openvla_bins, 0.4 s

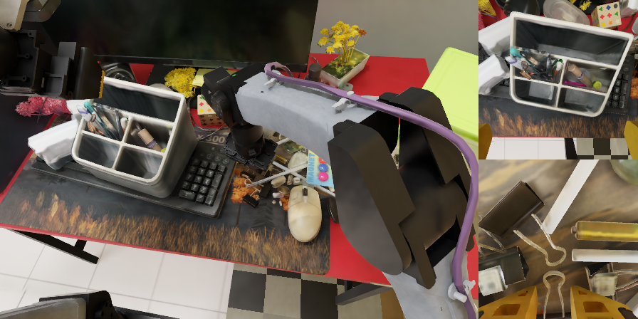R 33 10 614, 14 43 89, 84 43 -33, 19. L -239 -98 367, 11 8 99, 99 8 -12, 93. Camera 542, -7 -52 -85

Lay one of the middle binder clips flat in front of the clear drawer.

127 118 115 128 127 129 5 128 128 128 128 128 128 255
